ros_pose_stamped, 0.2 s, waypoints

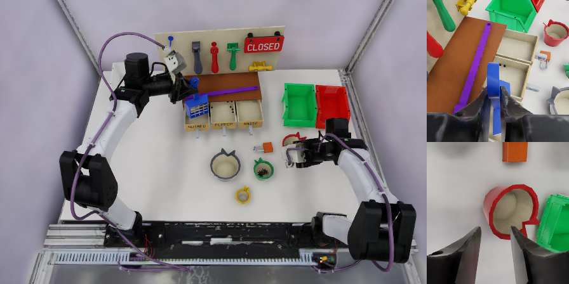R 267 -264 96, 35 50 -80, 88 12 46, 36. L 407 98 282, 36 -90 -25, -93 -37 -2, 9. Camera -166 14 957, 49 3 -87, 1 -100 -3
right_pose: {position: {x: 0.2673, y: -0.2640, z: 0.0964}, orientation: {x: -0.583, y: -0.748, z: -0.318, w: 0.017}}
right_gripper: {position: 0.0359}
left_pose: {position: {x: 0.4070, y: 0.0977, z: 0.2817}, orientation: {x: 0.650, y: -0.449, z: 0.513, w: 0.336}}
left_gripper: {position: 0.0089}

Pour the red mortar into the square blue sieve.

right_pose: {position: {x: 0.2678, y: -0.2640, z: 0.0969}, orientation: {x: -0.586, y: -0.744, z: -0.321, w: 0.010}}
left_pose: {position: {x: 0.4099, y: 0.1031, z: 0.2774}, orientation: {x: 0.668, y: -0.422, z: 0.479, w: 0.382}}
left_gripper: {position: 0.0000}
